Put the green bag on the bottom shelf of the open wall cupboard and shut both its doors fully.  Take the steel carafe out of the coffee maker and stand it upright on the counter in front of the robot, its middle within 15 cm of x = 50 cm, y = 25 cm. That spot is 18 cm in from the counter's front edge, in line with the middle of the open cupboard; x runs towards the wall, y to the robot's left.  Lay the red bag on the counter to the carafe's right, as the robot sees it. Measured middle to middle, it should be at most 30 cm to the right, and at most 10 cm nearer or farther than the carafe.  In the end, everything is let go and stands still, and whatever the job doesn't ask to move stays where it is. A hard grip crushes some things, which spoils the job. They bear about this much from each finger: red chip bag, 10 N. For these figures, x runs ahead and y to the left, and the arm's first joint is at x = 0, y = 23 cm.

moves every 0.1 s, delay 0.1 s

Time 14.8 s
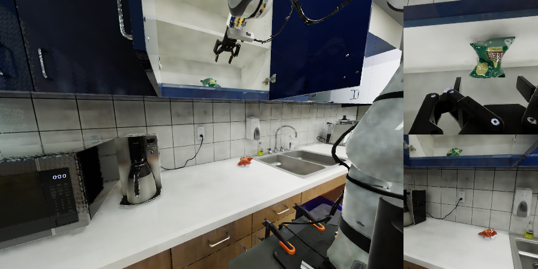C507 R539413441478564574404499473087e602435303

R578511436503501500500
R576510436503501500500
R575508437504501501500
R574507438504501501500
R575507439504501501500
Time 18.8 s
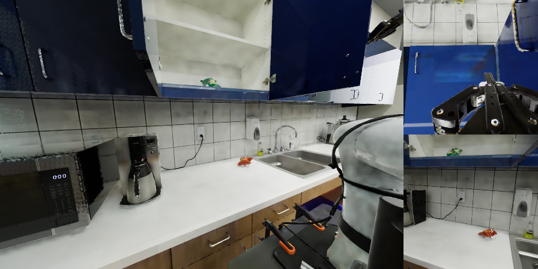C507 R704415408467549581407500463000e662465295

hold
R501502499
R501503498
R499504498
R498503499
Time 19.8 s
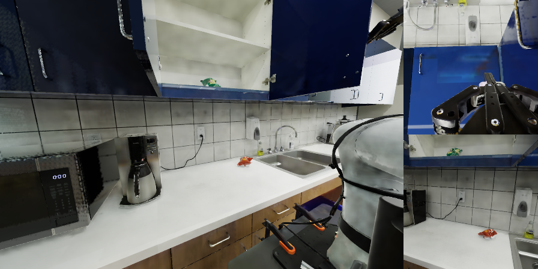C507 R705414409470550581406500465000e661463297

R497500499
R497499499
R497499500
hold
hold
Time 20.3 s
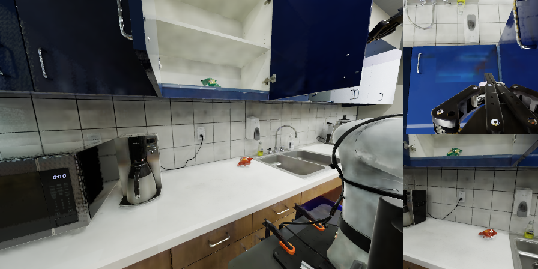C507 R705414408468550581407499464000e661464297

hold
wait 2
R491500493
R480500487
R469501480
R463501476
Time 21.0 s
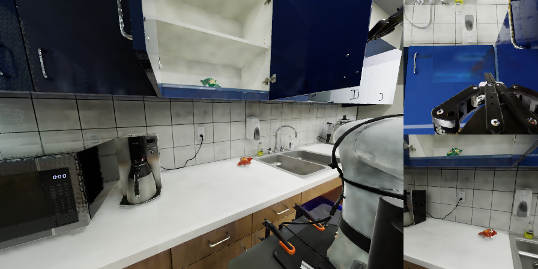C507 R701414407467550580407500463000e661464294

R454502475
R446503475
R433505475
R420505475
R411505477
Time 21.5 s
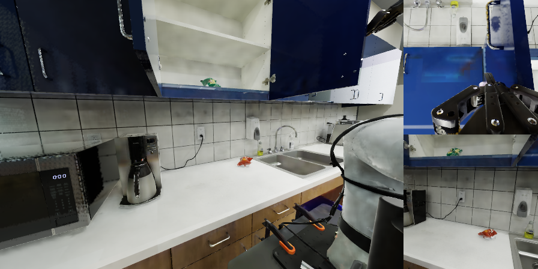C507 R684413397470551580407501464000e657467277

R406505479501500503500
R405506484501500503500
R405507488501500503500
R406508494501500503500
R408508499501501504500
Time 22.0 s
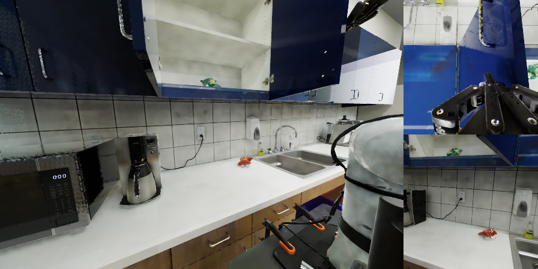C507 R650412389470552580407502464000e649470262

R409508506501501504500
R411507512501501504500
R413507520501501504500
R414506526500500504500
R417504535499501503500
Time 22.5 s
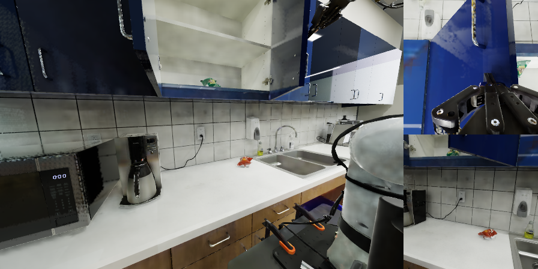C507 R615413390469550581407502463000e643470257

R419503542499501503500
R422501551499502503500
R423500558498502503500
R427499565498502503500
R430498570498502503500
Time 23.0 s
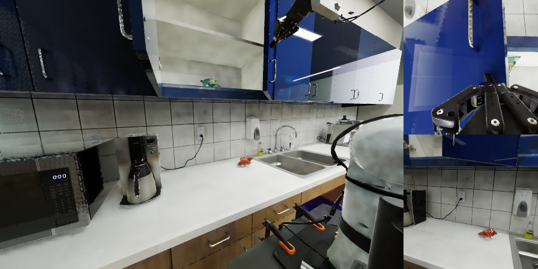C507 R585415402469549581407503463000e636459262

R438496574498501503500
R444494575499501503500
R453492572499501503500
R460491567499501503500
R469491558499501504500
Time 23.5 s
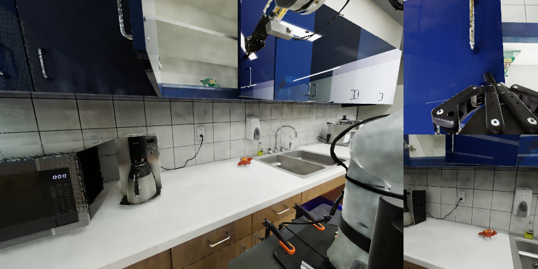C507 R562416424469550581407503463000e625445277

R475490550499501504500
R483490541499501504500
R488491534500501504500
R493491528500501504500
R496492523500501503500
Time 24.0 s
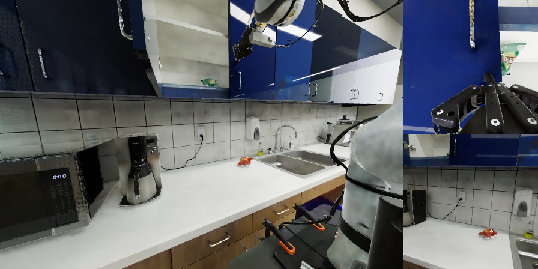C507 R553416437470551581407502463000e618438288

R499493520500501503500
R500493518500501504500
R500494517500501504500
R500495517500501504500
R500495517500500504500
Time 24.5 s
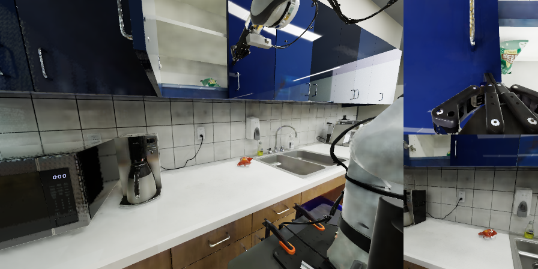C507 R552415440470550581407503464000e616437291

R500495518500500504500
R500495518499500503500
R501495518500500503500
R501495518
R501496518
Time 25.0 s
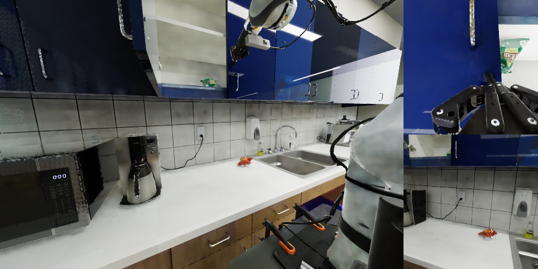C507 R551415442470550581407502464000e615437292

R501496516
R501496515
R502495514
R502495513
R502495513
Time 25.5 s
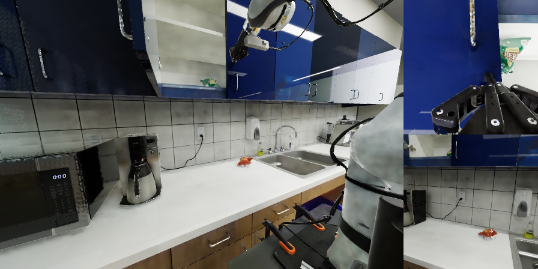C507 R551415443470550581407502464000e614437294

R503496512
R502496511
R502498509
R500498505
R500498505
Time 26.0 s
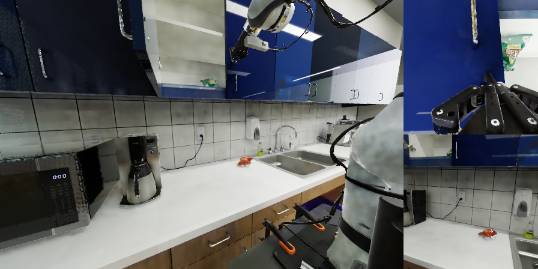C507 R551415445468550581407499464000e614436295

R500498505
R500498505
R499498490
R498498475
R495499450
R494500426
R495505407499501499500
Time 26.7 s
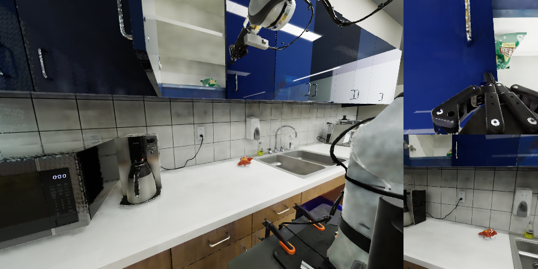C507 R549412440466548581408499462000e616437292

R500510397498501498500
R502514395499502498500
R503517397499502497500
R503519400499502497500
R502519403499502497500
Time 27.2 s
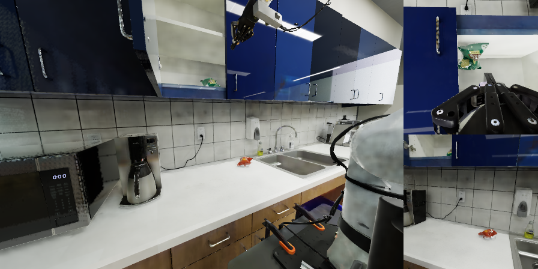C507 R542409407461548578410498457000e624446274

R500519405499502497500
R498518406
R496519406499501499500
R495518407
R494519408498501499500
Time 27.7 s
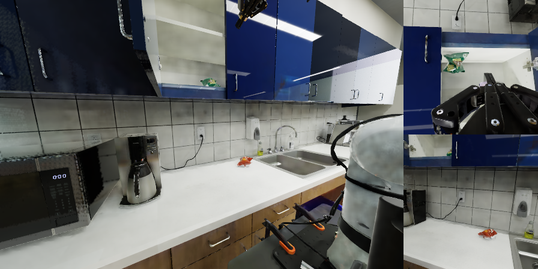C507 R538409373459548578411499454000e630457260

R492518409498501499500
R485517412
R479515414498503499500
R469514420498505498500
R461513425498506498500
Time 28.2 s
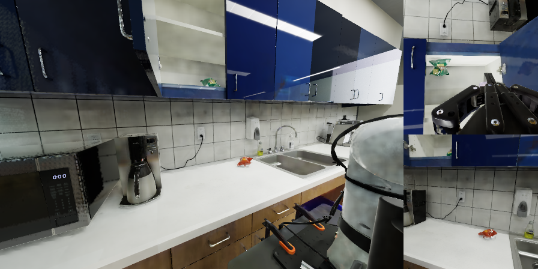C507 R530411339455548575414499450000e633467252

R452511434499508498500
R445509442499510498500
R436508452498512498500
R429507459498513498500
R425505464497513498500
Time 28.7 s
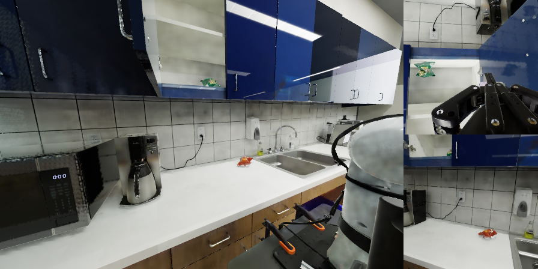C507 R511413312457547577413500451000e623467248

R423504465497513499500
R421504468497512499500
R420503470497511499500
R417503477498510499500
R414503484498508499500
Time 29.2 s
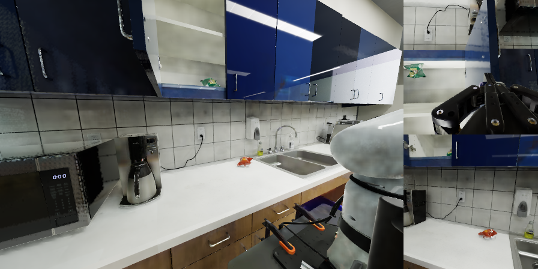C507 R482413297463548580409500458000e597461248

R420503501497507499500
R427503516497506499500
R447502532497506500500
R465503541497505500500
R480506542497505500500
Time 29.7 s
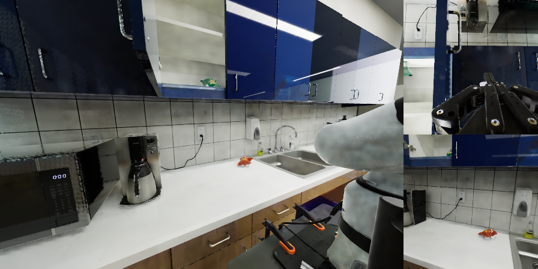C507 R454412298465547581408500461000e568458259

R486510539497504499500
R488512528498503498500
R489515520498502498500
R490516514499502497500
R491517511499502497500
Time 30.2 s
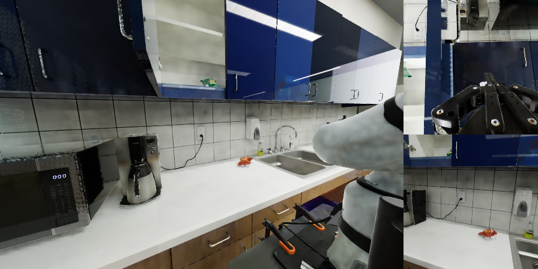C507 R452410307466549580408498462000e564456264

R491517511500503497500
R491517511500503497500
R493514511500503498500
R496509509500503499500
R499504505
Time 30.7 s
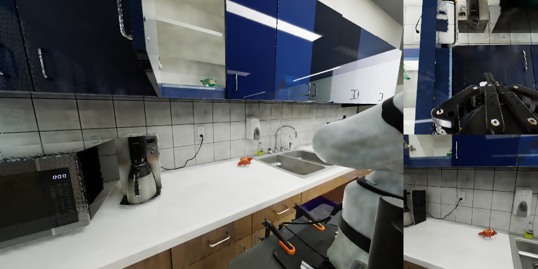C507 R450414309467550580407499462000e563456265

hold
R502500498
R502499498
R502499498
R502499499
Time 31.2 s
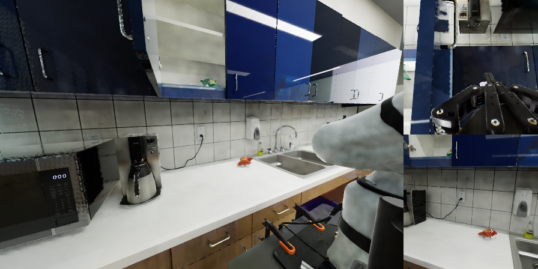C507 R449415309468551580407500463000e562457265

R514498503
R526498506
R539499510
R547502511
R556505517
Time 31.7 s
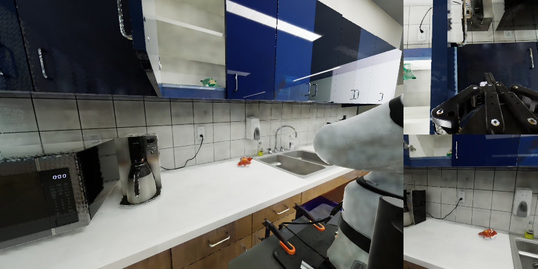C507 R456413311469549581406498465000e569457261

R561508522500498497500
R570509532501499497500
R579509541501500497500
R583509548502500497500
R585509552502500497500
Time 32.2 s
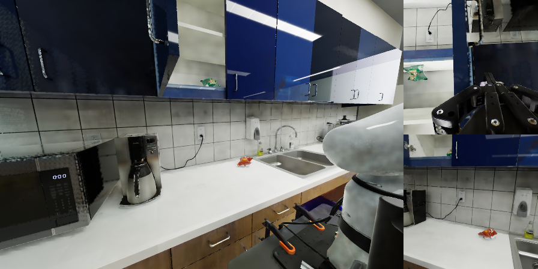C507 R478412317467550580407496464000e590457253

R583510557502500497500
R580511558502499497500
R575512562502499497500
R571512564502499497500
R565512568502499497500
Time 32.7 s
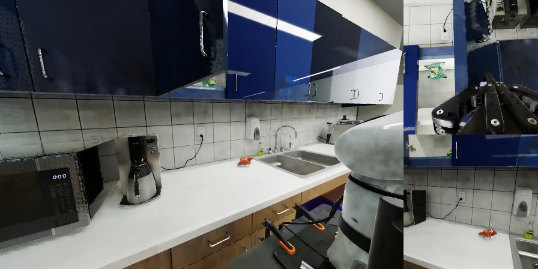C507 R508411337468550580406496465000e609460249

R560511570502498497500
R553511574502498496500
R549510577501498496500
R541510580501498496500
R534509583500497497500
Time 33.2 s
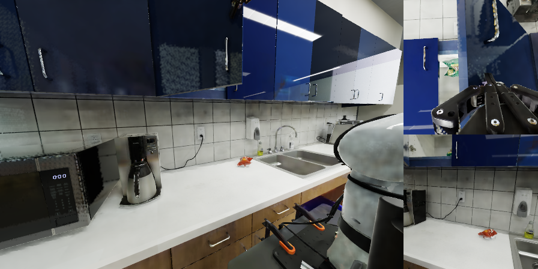C507 R530412364469549581406497466000e617460251

R523508588500497497500
R517507591500497497500
R508506594500497496500
R503505596500497496500
R496503592500497496500
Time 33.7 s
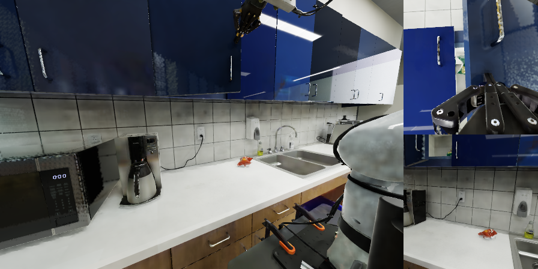C507 R542414395469548582406497466000e616452260

R491500589500498496500
R487498579500498496500
R485496571500498497500
R486496558500498497500
R487495549500498497500
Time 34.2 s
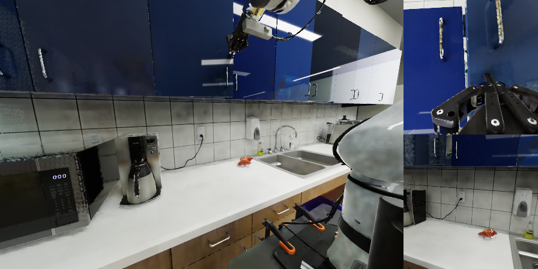C507 R541415423469549581406497465000e611441277

R489495538501498497500
R490495531501498497500
R491496523501498497500
R493497518501499497500
R494498514501499497500
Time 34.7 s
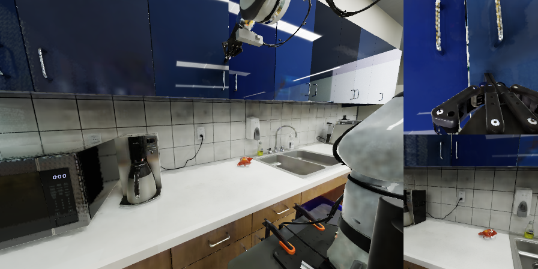C507 R539415434468550581406497465000e607437287

R494499513501499497500
R495499512
R495500512
R495500512
R495500513
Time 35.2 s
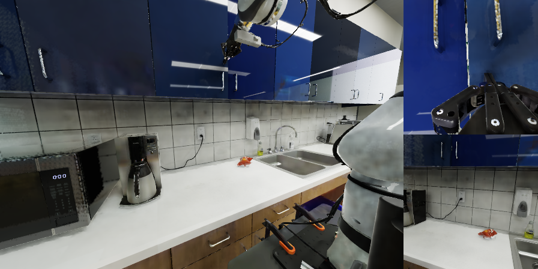C507 R538414436468550581406497465000e606436289

R495500513
R495500513
R495500513
R495500513
R495500512
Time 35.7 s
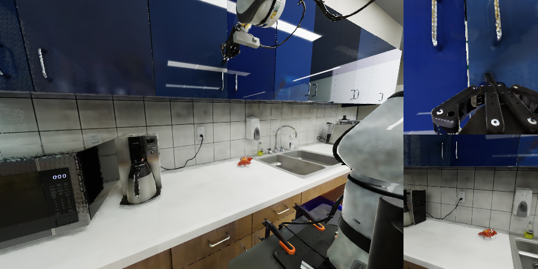C507 R537414438468550581406497465000e606436290

R496500510
R496500509
R497500508
R497500507
R497500507
R497500507
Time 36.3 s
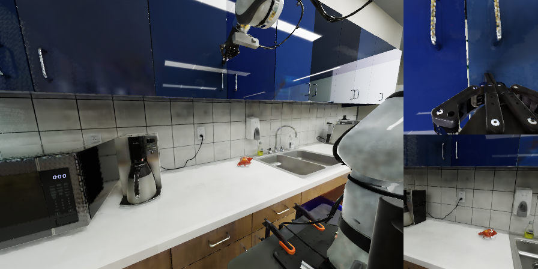C507 R537414439469550581406498465000e605436292

R497500506
R497500506
R497508493498497498540
R497516480496495497540
R492532460492492496540
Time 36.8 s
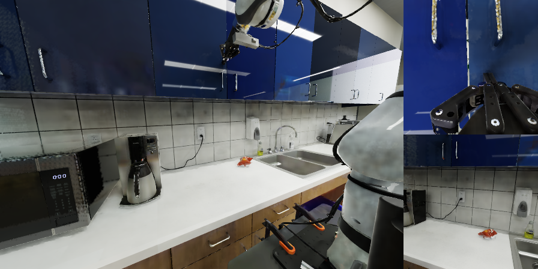C507 R537414439469550581407500464008e606436291

R488547440488489495540
R479560428486488494540
R474567425485489494532
R465573432486491494523
R458577442486493495514
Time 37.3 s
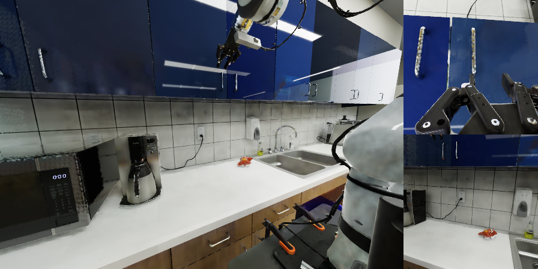C507 R530429423465561571411502455052e609438285

R452579452487496495505
R448578459487498496500
R447576463487499496500
R446574467487500497500
R445572470488500497500
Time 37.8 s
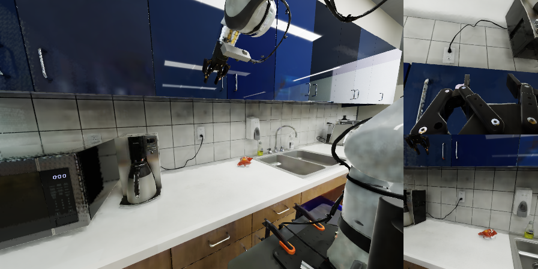C507 R511455408467572561413503450062e608439282

R444571472488500497500
R443570473489500497500
R443570474489500496500
R442569475490501496500
R442568477491502496500
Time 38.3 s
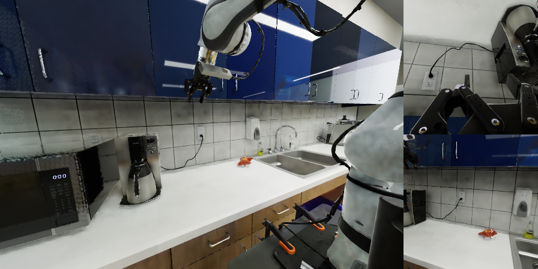C507 R490481398471582549414501448062e600436289

R441566480493502497500
R439564483494503497500
R437564486495504498500
R435563487496504499500
R432563489497505501500
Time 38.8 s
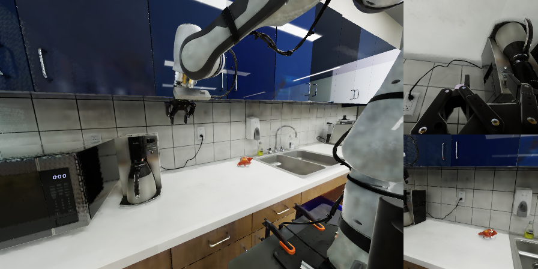C507 R470505390477587544414502450062e588435304

R430563490497506502500
R428563491498507503500
R426564491499507504500
R425565491501508503500
R426565491502509502500
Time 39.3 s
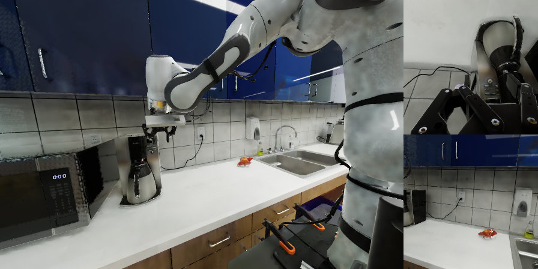C507 R447527387476585547411501454062e573441327

R428563493504510502500
R429561494505510502500
R439551496505509502500
R448541497505508501500
R466524500503507501500
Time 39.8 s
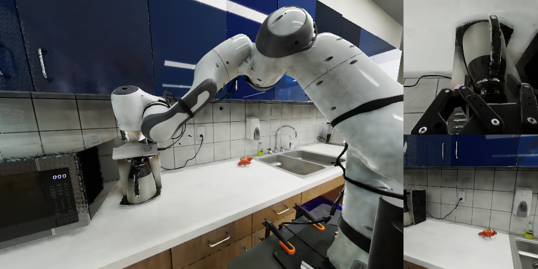C507 R423550384477582552408499461062e552458341

R480510501503505500500
R491500501502504500500
R497495500503503499500
R500495498503503499500
R501497496502502499500
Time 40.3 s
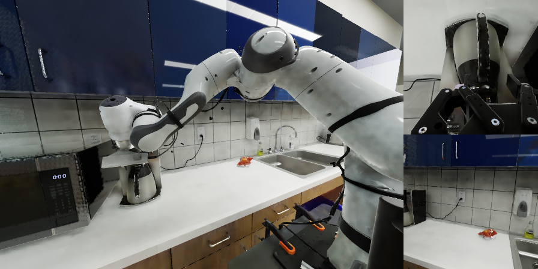C507 R416555385478582553407498464062e544466342

R501499495
R501500497
R502500500
R502499502
R502499502
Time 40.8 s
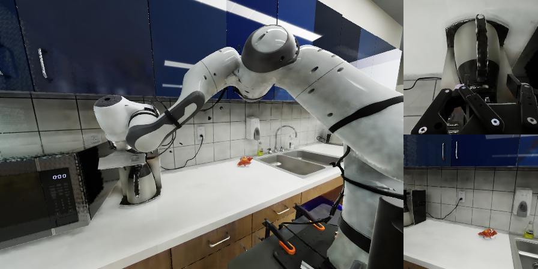C507 R416554384479581555406499466062e543466341

hold
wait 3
R500505503
R499511508
R497516512
R495522514
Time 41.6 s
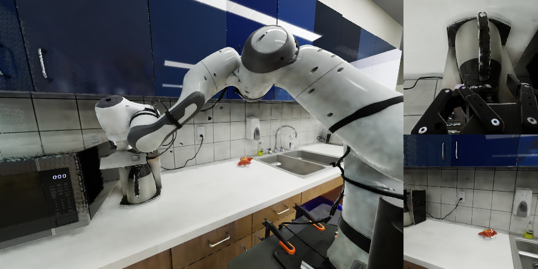C507 R417555386480581556406500466062e543466341

R492525514
R489527514
R487526513
R487525513
R486523511
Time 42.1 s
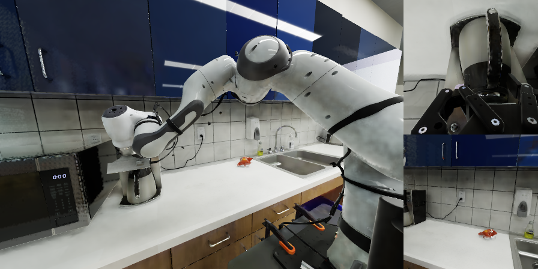C507 R418562391482581556406502467062e541470343

R486520509
R486519508
R486518507
R487514505
R488510502
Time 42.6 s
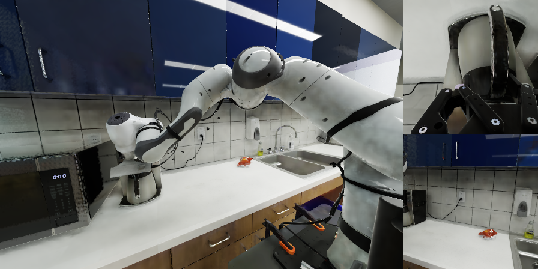C507 R416567395482581556405501467062e539474345

R489507500
R490505499
R491505499
R492506499
R493506500
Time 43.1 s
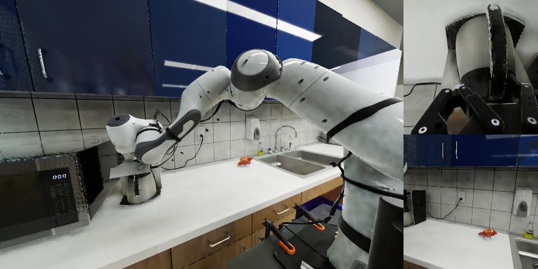C507 R415568395481581556406500467062e539475345

R495505500
R497502501
hold
hold
hold
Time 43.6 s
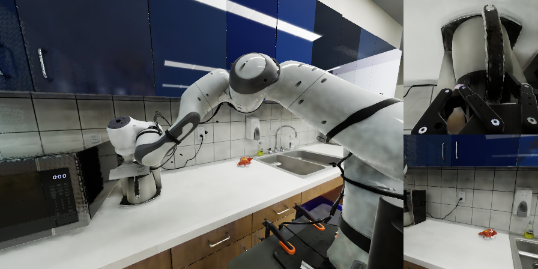C507 R414569395479581555406499466062e538477346

hold
hold
R502500499
R502500499500501499460
R502500499500501499460
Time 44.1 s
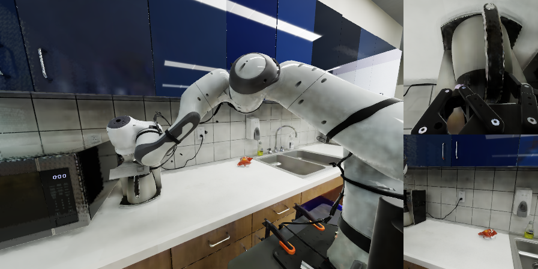C507 R413569395479581555406499465061e538477345

R502500499500501499460
R502501500500501499461
R503501501500501499470
R503501501500501499480
R503501501500501499489
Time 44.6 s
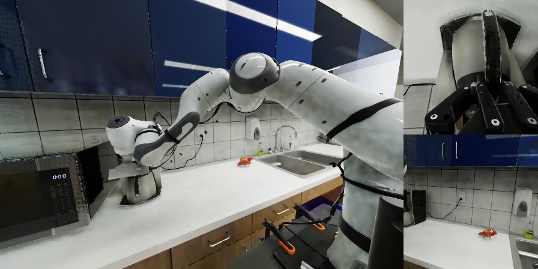C507 R413569395479581555406499465021e538477345

R503501501500501499490
R503501501500501499490
R503501501
R503501501
R503501501
R503501501
R503495501
R502489501
R502489500
R501489500
R500489499
